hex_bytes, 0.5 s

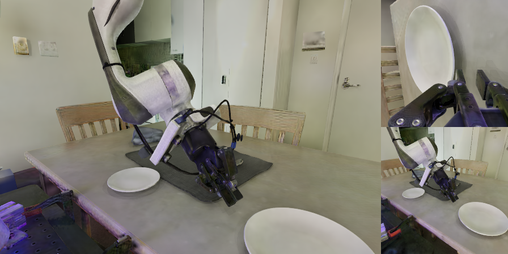R 88 253 405, 49 62 -61, -41 78 47, 22. Camera 296, 0 24 97, 100 0 0

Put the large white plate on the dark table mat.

8008008008097EA7F3BF9
